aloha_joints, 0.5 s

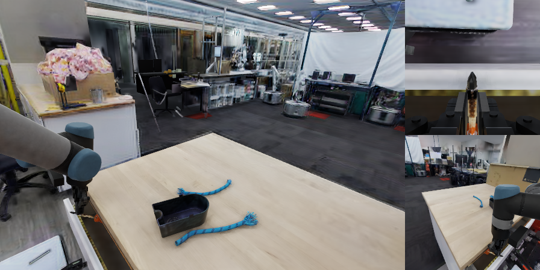R joints -158 -88 136 -128 -86 -160, 253 264 -12, -18 -1 -98, -4 100 0, 8. Camera 192 -407 512, 63 67 -39, 74 -67 5
[-2.755, -1.538, 2.373, -2.236, -1.510, -2.796, 0.09]

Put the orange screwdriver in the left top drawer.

[-2.707, -1.484, 2.511, -2.663, -1.600, -2.744, 0.00]
